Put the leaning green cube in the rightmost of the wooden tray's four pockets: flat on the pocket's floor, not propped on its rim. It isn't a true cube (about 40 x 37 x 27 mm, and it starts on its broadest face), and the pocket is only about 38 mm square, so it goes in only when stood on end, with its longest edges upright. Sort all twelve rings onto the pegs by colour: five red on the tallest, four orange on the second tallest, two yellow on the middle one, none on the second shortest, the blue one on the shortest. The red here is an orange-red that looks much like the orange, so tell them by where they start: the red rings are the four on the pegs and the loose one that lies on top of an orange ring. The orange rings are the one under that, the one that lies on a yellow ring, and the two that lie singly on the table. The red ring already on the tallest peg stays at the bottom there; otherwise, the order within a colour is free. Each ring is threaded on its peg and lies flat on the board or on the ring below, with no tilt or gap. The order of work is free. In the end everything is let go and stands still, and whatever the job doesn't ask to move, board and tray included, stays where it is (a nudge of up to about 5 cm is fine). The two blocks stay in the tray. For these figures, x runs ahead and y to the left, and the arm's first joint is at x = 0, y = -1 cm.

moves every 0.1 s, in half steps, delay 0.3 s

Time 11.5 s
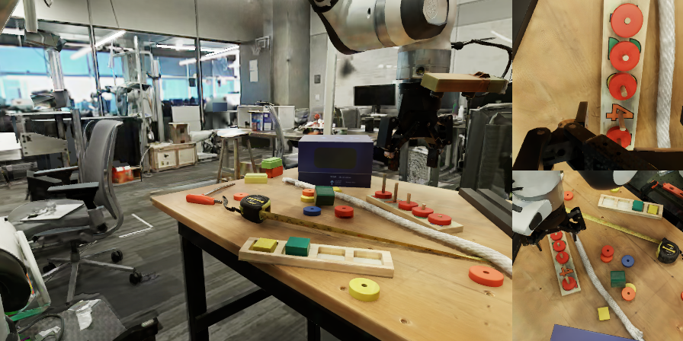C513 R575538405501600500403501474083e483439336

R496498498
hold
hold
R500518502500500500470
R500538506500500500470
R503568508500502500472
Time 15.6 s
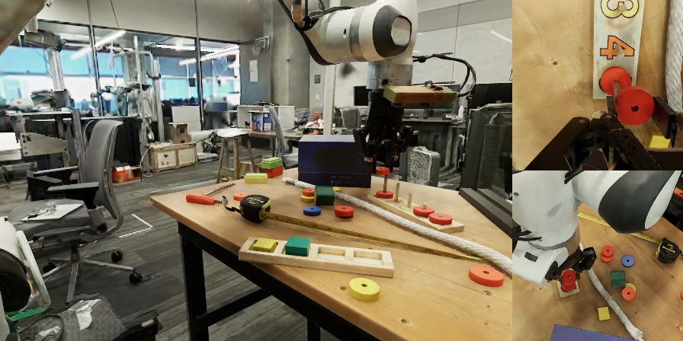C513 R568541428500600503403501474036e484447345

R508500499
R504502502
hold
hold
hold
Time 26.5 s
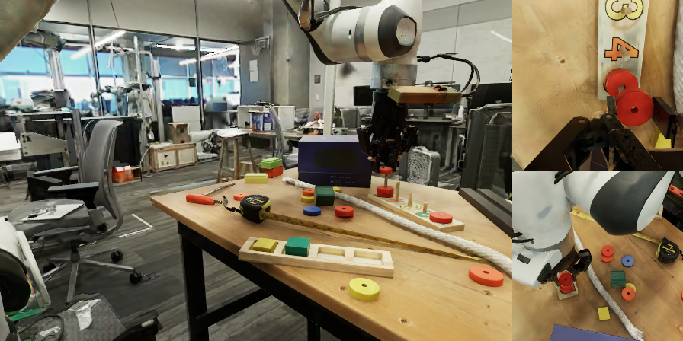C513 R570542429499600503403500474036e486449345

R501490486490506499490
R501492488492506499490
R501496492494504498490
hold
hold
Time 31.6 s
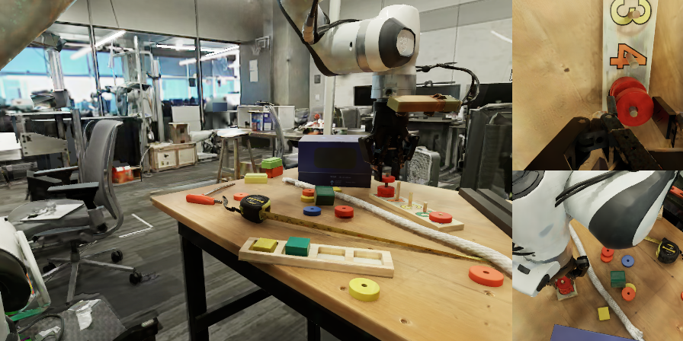C513 R572547429501600500403501477036e487453348

R490498493500500502511
R493476482
R496456472
R513452419
R524452366500496502500
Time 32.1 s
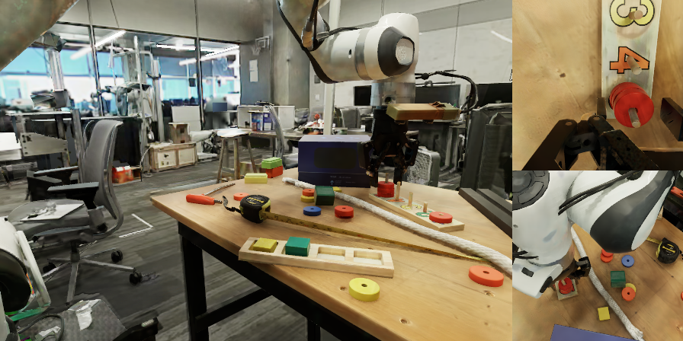C513 R572550428501600499403501477053e488453347

R533468320498494504500
R535482297498492504500
R522506314500492504500
R510524343500492502500
R490538400502492502500
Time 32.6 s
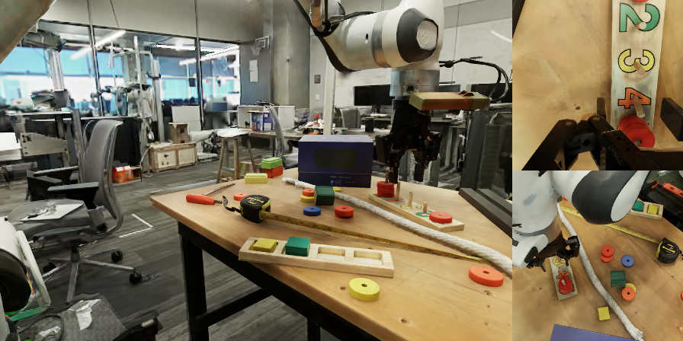C513 R580545409501600499402501478053e488447340

R479544447502492502500
R473530480502492502500
R476512494502492502500
R482498495502494502500
R486492497502494502500
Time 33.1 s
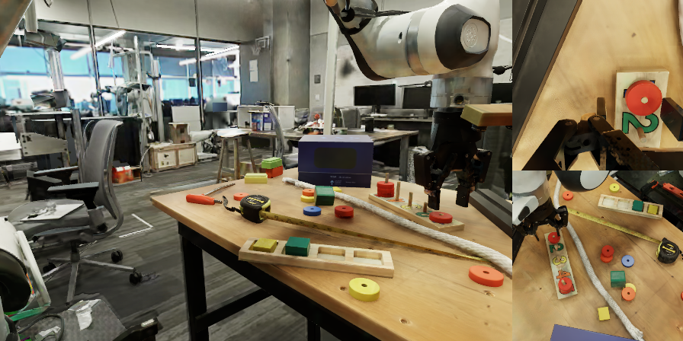C513 R584552390501600498403501478053e489442332

R486490495502494502500
R486490495502494502500
R486492495
R488492495
R492494495
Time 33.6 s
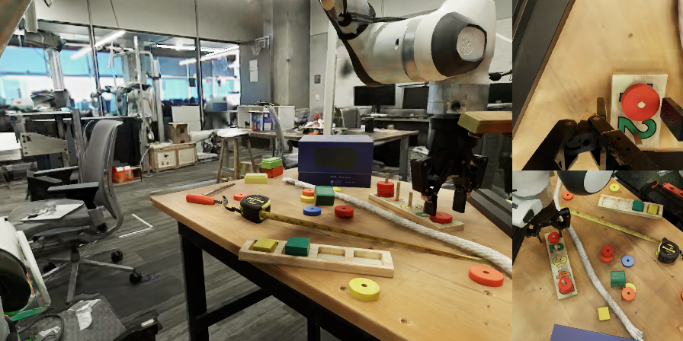C513 R583553390501600499403500476053e489442332

R498498496
hold
hold
R504504500
R504502502
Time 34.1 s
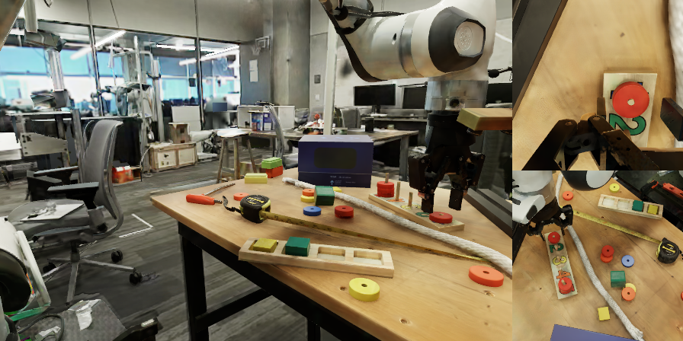C513 R581552389500600499403500475053e487440332

R502502502
R502502502
R502502502
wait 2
R502510502
R502518502500502500500
R502522502
R502524502
R502518502
R502514502
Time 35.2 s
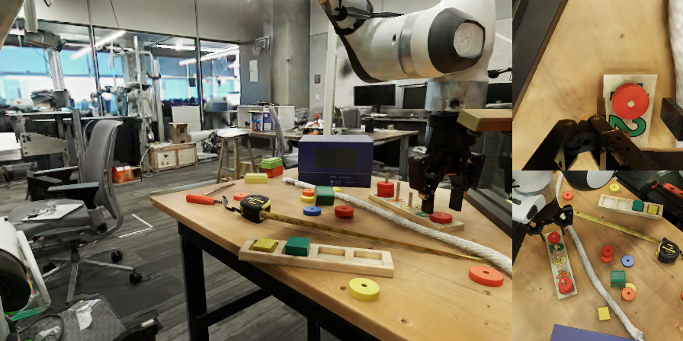C513 R581553389500600499403500475053e487440332

R502508502
R502506502
R502506502
R502506502
R502506502500502500460
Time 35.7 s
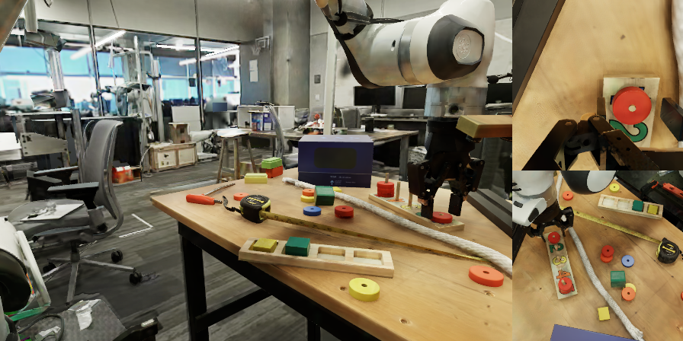C513 R581554389500600499403500475053e488441332

R502506502500502500460
R500504500500502500460
R498502500500502500460
R498488498500502500465
R496476498500502500465
R496452496500502500465
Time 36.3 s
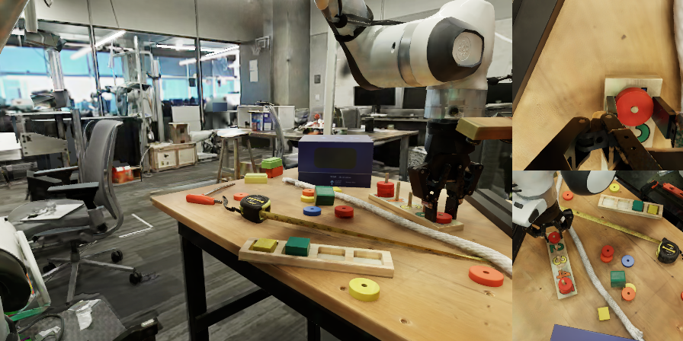C513 R581555389500600500403500475036e488441332

R494426496
R489398519
R480378539
R467394586
R458418625
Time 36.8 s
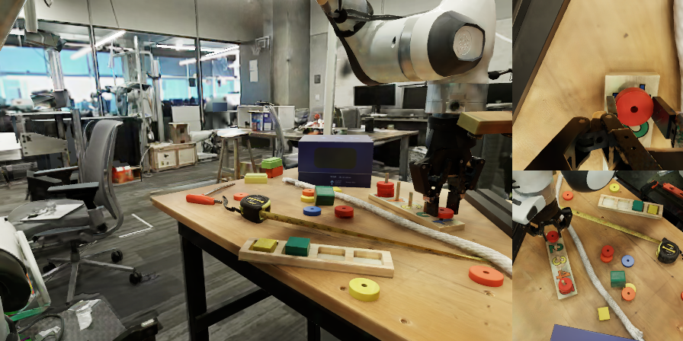C513 R582551390502600501403502475036e487440332

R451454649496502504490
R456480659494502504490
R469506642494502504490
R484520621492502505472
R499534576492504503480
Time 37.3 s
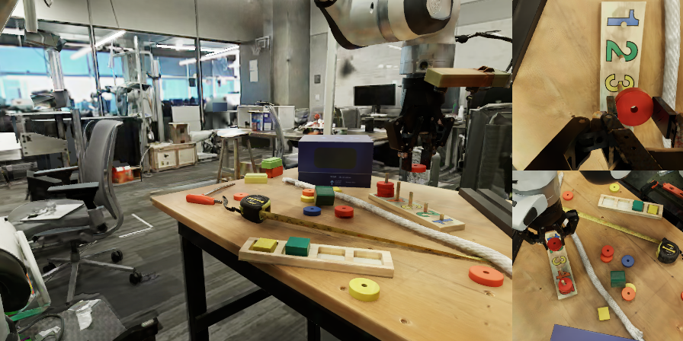C513 R574535413502600503403502475029e484440337

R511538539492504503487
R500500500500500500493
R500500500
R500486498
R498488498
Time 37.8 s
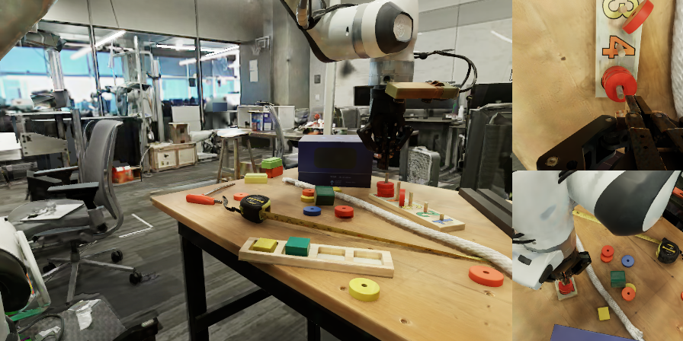C513 R570542430500600502403501474001e485449346

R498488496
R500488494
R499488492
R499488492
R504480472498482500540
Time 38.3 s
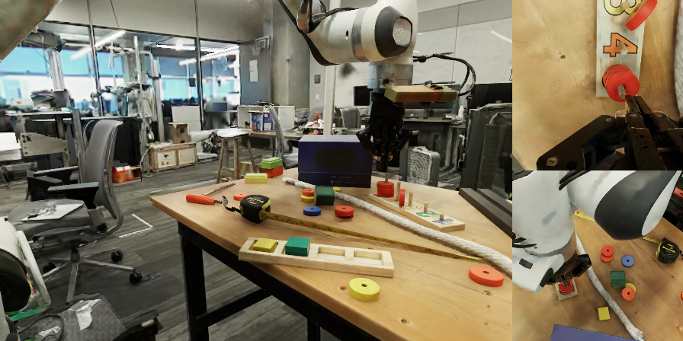C513 R570541430501600503403501474001e486449346

R509474449498462500540
R509478427496430500540
R508484411494406500540
R504498402492396503532
R501508398492394503523
R495524416494424502515
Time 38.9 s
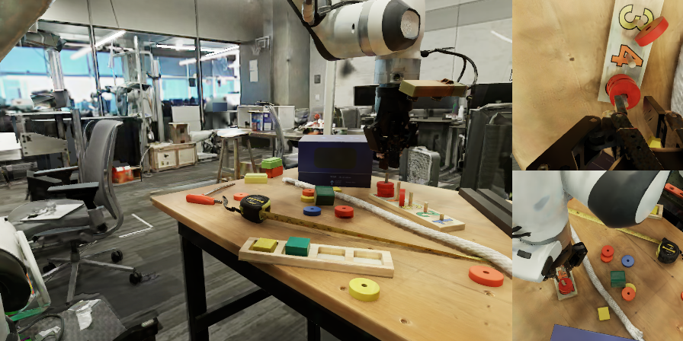C513 R573538424502600503414503450029e487447342

R492534438498454502506
R490528465500476500500
R489518481500486500500
R489506491498492500500
R492496493498494500500
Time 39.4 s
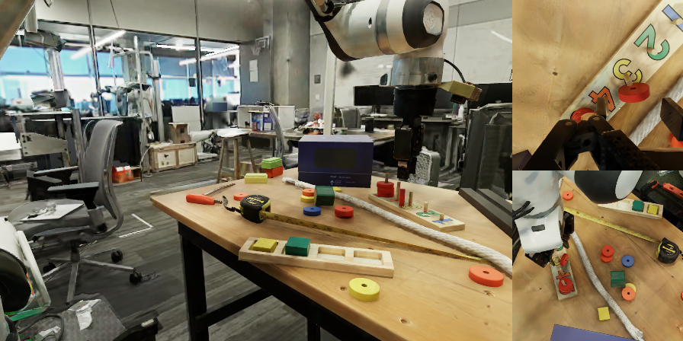C513 R575542411500600500441500419053e488443336

R494494492
R495494490
R495496490
R497500492
R500500494
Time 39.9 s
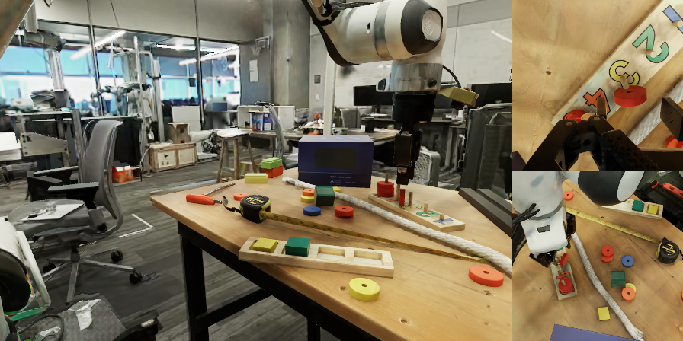C513 R574543410500600500444500417053e487442336

R500502496
hold
hold
hold
R502502502e500502500
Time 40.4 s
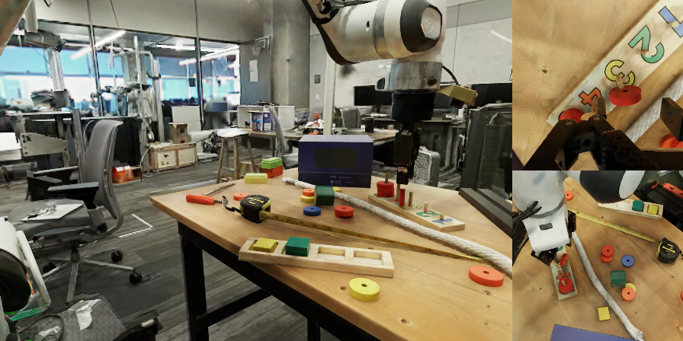C513 R573543409500600500445500416053e487442335

R502508504e502504504
R502512506e504506504
R502512506e504506504
R504512506
R505510508
R505510508
R505510508
R505510508
R505508508
R505508508
R507506510
R506502508
R506500508
R504498506
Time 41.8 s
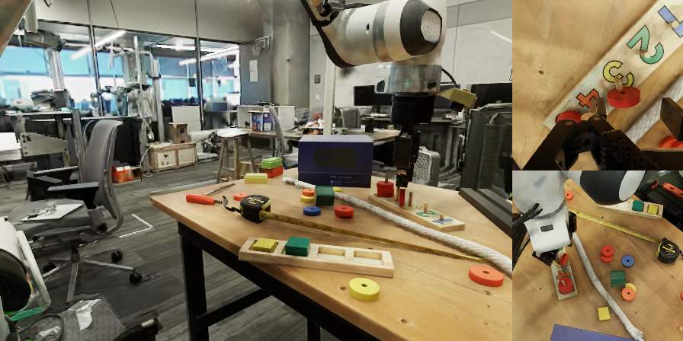C513 R573545409500600499446499416053e487442335

R504496504
R502498502
hold
hold
hold
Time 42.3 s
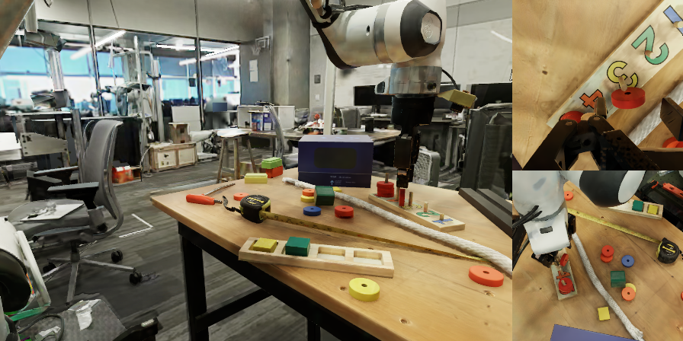C513 R574545410500600500446500416053e488443336

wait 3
R498516498
R498534498
R498544498
R500546498
R500536500
R500524500
R500512498
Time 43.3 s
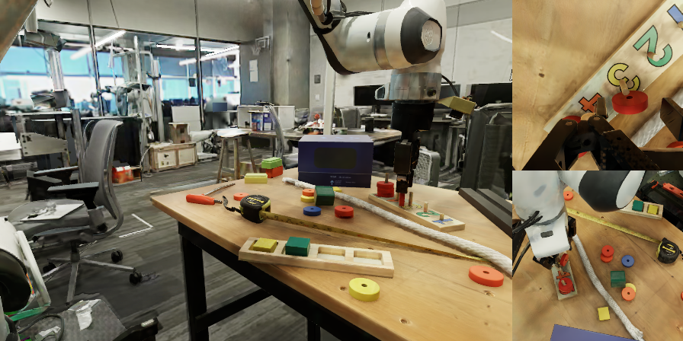C513 R574549410499600499446499416053e489444336

hold
hold
hold
hold
hold
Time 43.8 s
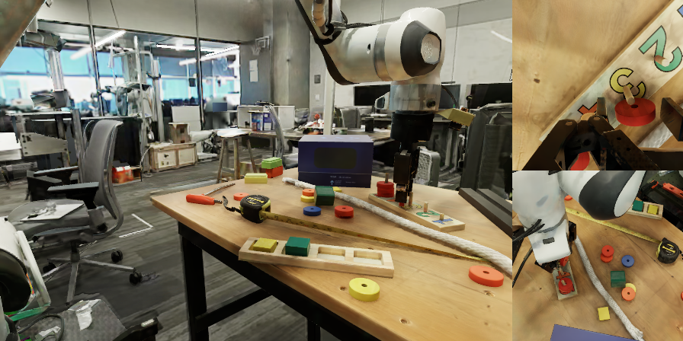C513 R574552410499600499446498416053e490446337

R496502496502500498460
R496500494500500498460
R496498494500500500460
R496494494500500500460
R496470494500500500464
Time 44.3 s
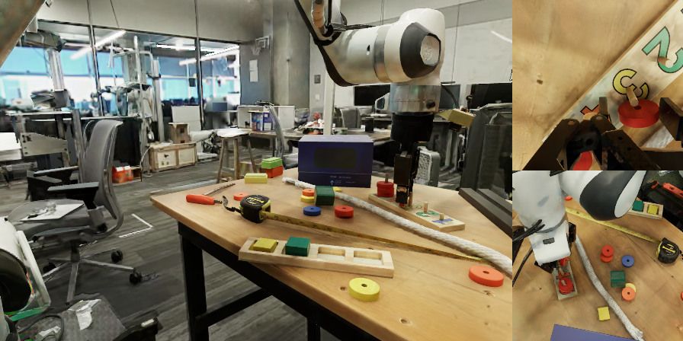C513 R574553410500600500446500416040e490446337

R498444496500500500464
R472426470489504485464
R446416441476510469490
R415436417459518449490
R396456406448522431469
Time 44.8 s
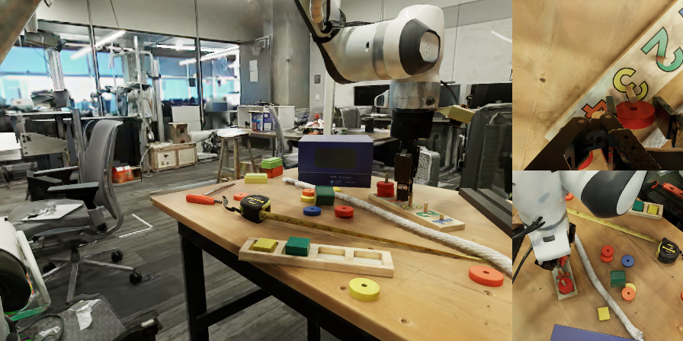C513 R575549410503600500445502416037e486442336

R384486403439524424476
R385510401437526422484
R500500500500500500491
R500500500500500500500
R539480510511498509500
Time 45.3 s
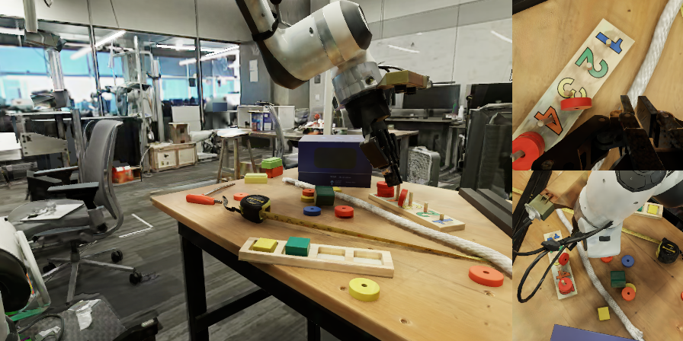C513 R559542395540584464435499424003e471431335

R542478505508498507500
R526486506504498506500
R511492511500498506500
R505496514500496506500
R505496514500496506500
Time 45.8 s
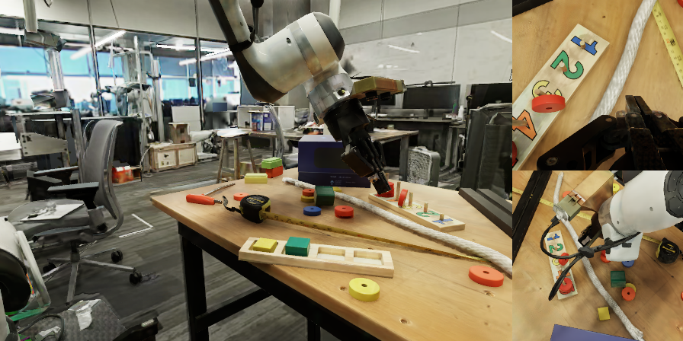C513 R558542393542583464434500425000e467429336

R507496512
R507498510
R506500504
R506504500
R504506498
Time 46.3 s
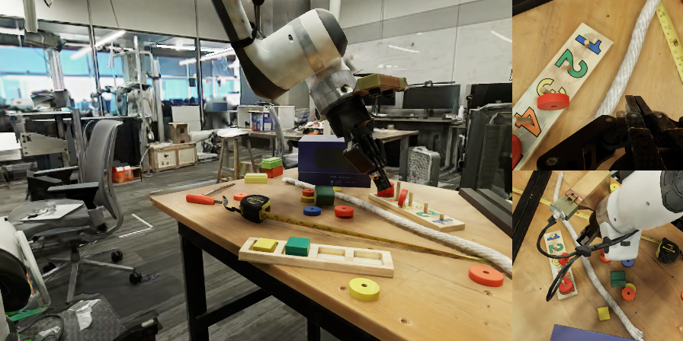C513 R558541395541584465435500424000e467429335

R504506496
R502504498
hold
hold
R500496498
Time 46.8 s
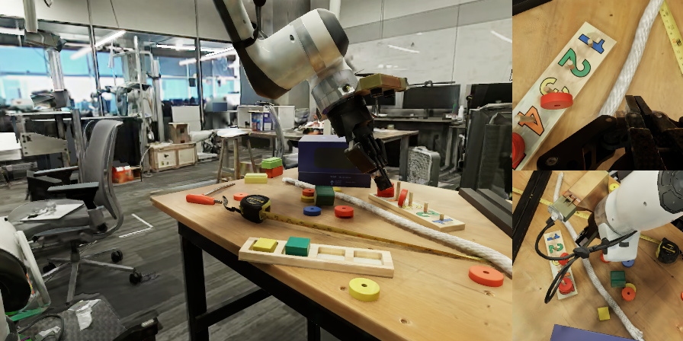C513 R559542395540585465436499423000e467429336

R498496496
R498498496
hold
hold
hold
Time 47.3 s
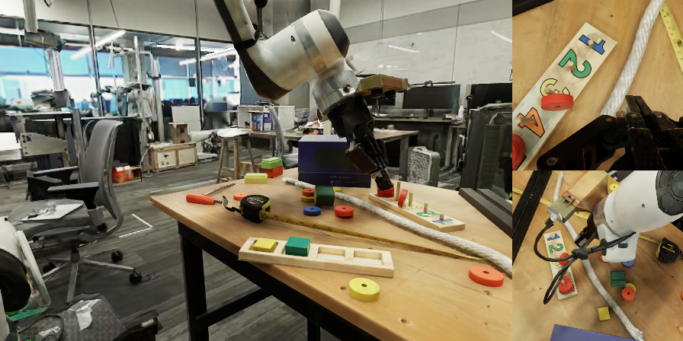C513 R559542395540584465435499424000e468430336

R513492513513498515540
R526486528526494532540
R545484545545486553540
R564488556558482566540
R578502565562480568532
R587516573558480566523
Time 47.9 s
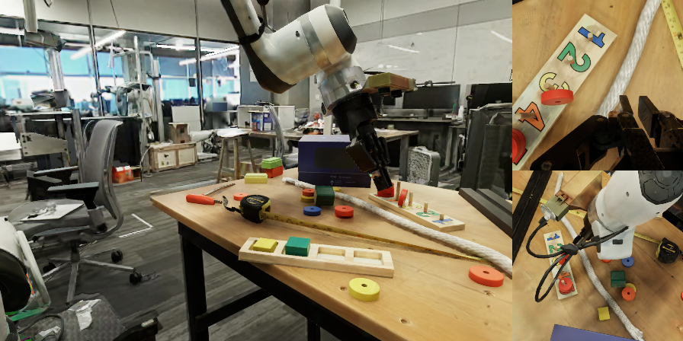C513 R559541398527592473436496423021e471431335

R568538564539484546515
R552552561522490525507
R529546548509494511500
R509530540502496504500
R504510526
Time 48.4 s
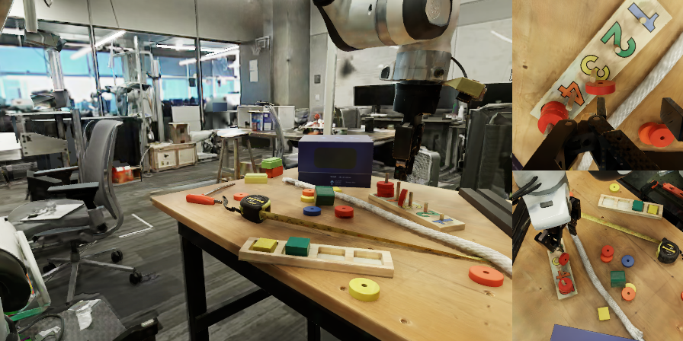C513 R572541404492600506444500417053e485438332

R505498512
R504494504
R504498502
hold
R502504500
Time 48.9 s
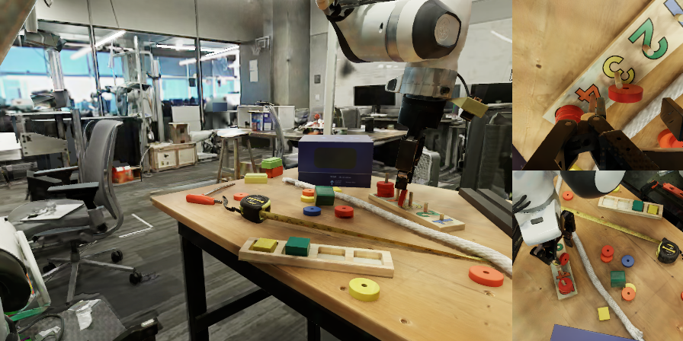C513 R573545409490599507446500416053e490443334

R502504500
R502504500
hold
hold
Re500502502
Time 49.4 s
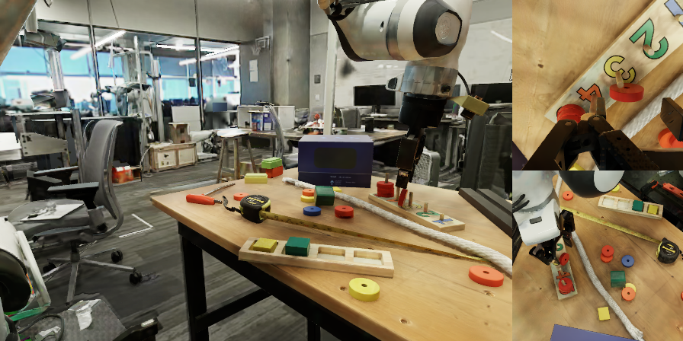C513 R573545409490599507446500416053e490444334

R502500500e500502502
Re502502502
Re502502502
hold
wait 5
R500518500
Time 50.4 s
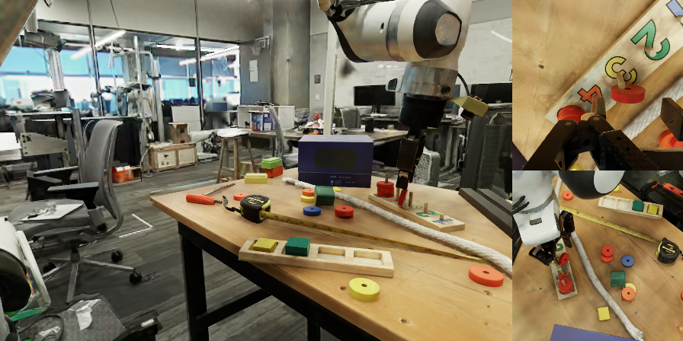C513 R573545409490599507446500416053e490444334

R500536500
R500546500
R502550502
R506540506
R508528505
R508514507
R508506507504500496500
R508502507504500496500
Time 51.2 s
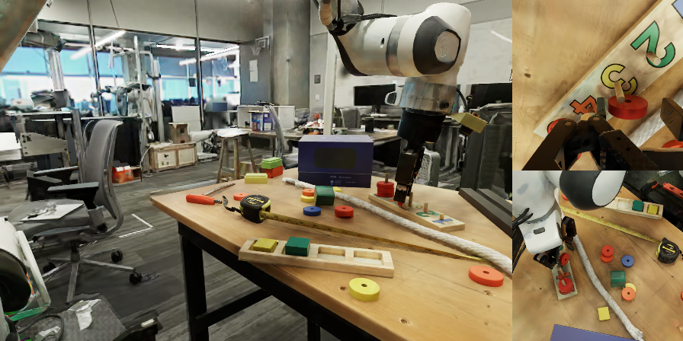C513 R572552409488599505446498416053e492447335

R508502507504500496500
R508502505504500496460
R508504505504500496460
R506504506504500496460
R502504504502500496460
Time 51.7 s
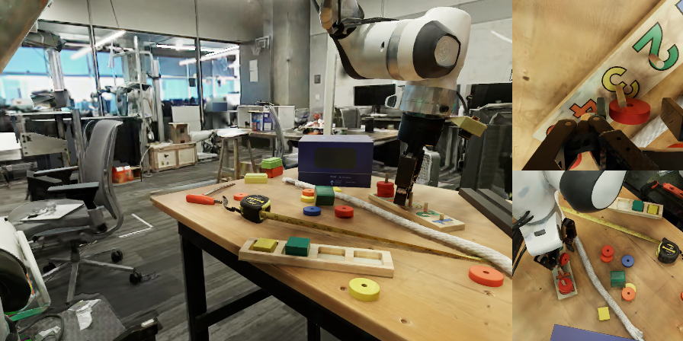C513 R572553409488599505446498416052e492447336

R500504500502500498465
R498504500502500498465
R496504498500500500465
R496504496
R494504496
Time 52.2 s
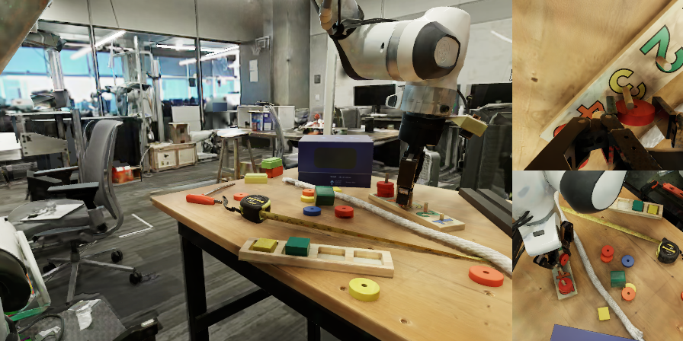C513 R574553410490599507446500416036e492447336

R494504496
R494504496
R494504496
R494504496
R494504496
R494504496
R494504496
R494504496
R494496496
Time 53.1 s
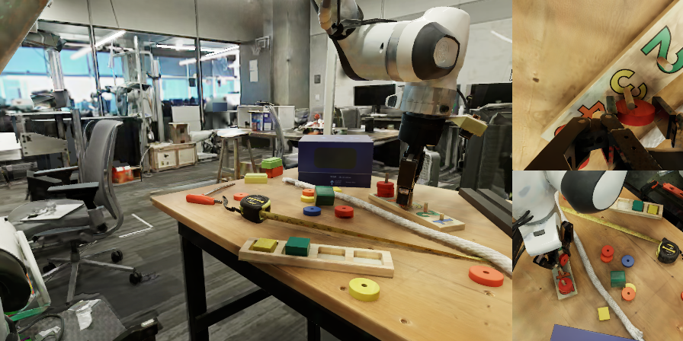C513 R574553410491599507446501416036e491446335

R494488496
R494472496
R494456496
R485432487496500496490
R475410478491502491490
R455414455478506471490
R438426436467510456490
R425446431460514442490
R419460429458516439490
R423472429460516436490
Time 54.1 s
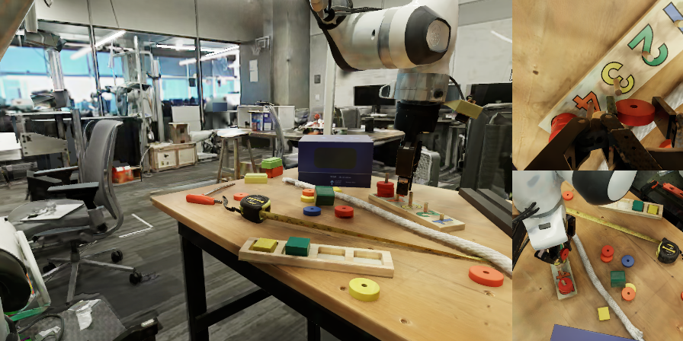C513 R572546406502600498446500416036e485440335

R431476430460516436490
R442486432460516436490
R448494433460516436490
R460516440464518442490
R473532452467516448490
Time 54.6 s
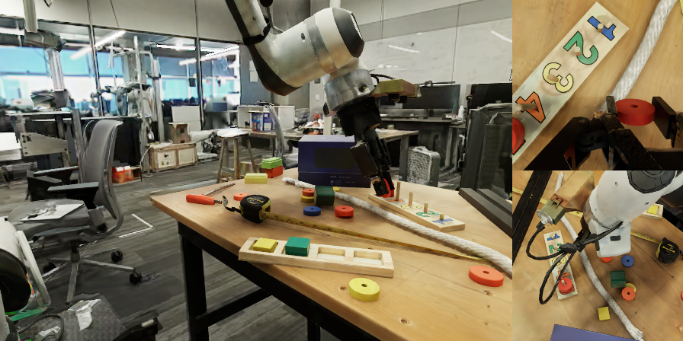C513 R558545396535589471442497419036e469430335

R496534470480514463490
R515532485488512475490
R528512496495510482490
R532494500497510486490
R528494502499510488490
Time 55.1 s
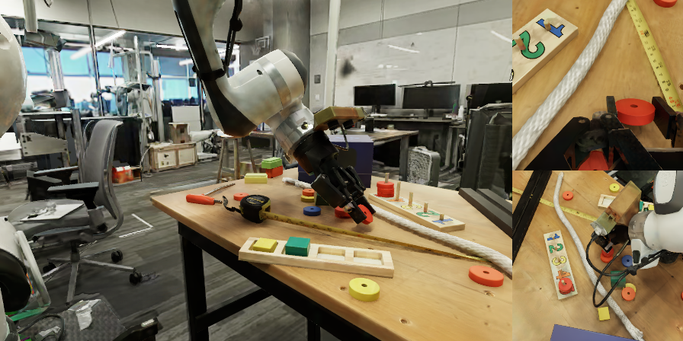C513 R547556386556568453438496422036e463430340

R526496504499510490490
R524496506499508490490
R524496506499508490490
R524496506499508490490
R524496506499508490490
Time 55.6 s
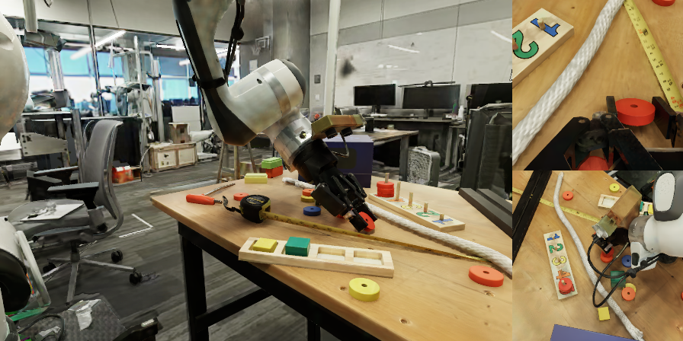C513 R548556386557567452437497422036e463432343

R524496506499508490490
R523496509499508492490
R517496509500506494490
R510496507
R506496506
R504496504
R500496504
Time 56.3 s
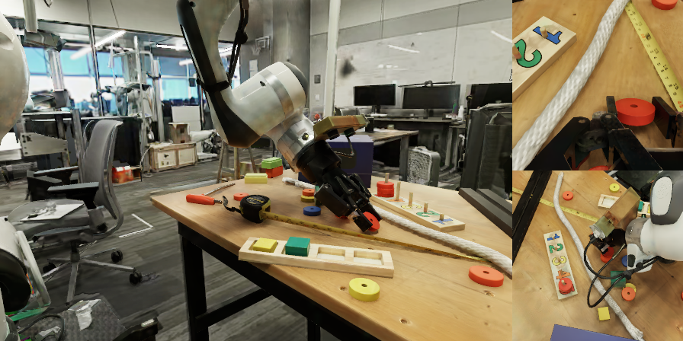C513 R551556386558564450435499424036e464433344

R498496502
R498496500
R496496500
R496496500
R496496500
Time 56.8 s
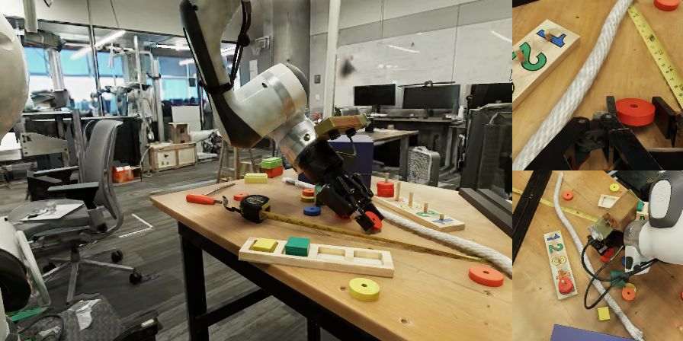C513 R552556387558564449434500425036e465434345

R496496500
R496496500
R496496500
R496496500500500500517
R496496500500500500517
R496496500500500500517
R498496498500500500510
R500492498
R500490496
R500474496
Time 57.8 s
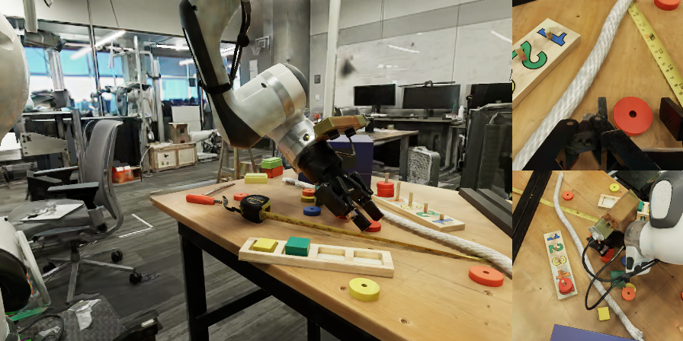C513 R551556387558564449434500425053e464434345

R500460496
R498448498502502504500
R494442498505504508500
R492456499522518525500
R492474499537532542500
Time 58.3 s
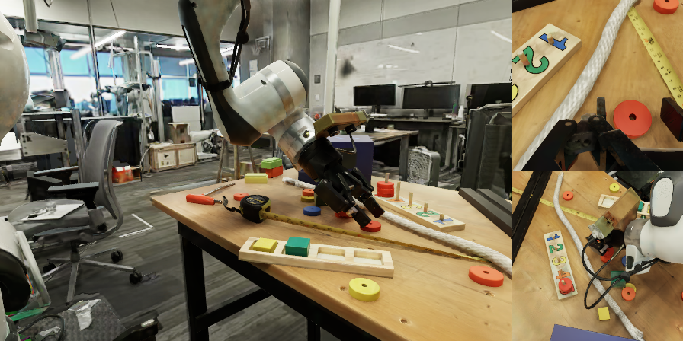C513 R551553387558564449434501425053e464433344

R498486498553542551500
R508494501563546550500
R514498503571546544500
R512500505575546539500
R508504507574544531500
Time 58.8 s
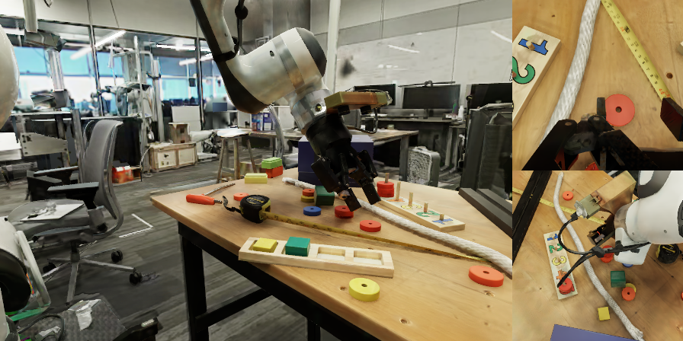C513 R548548387529585456417500444053e465429336

R504508506574544523500
R502520500551528513500
R499530492528514504500
R498524494514502497500
R496516500508498495500
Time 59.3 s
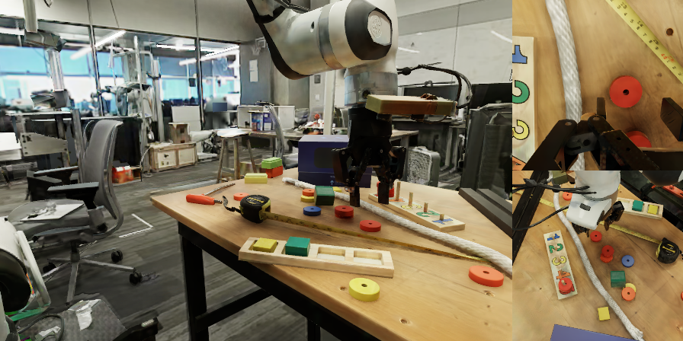C513 R549549389499600494404498474053e469426328

R502508500506496496500
R508504495506496496500
R512502493506498496500
R511502491506498496500
R507502492504496496500
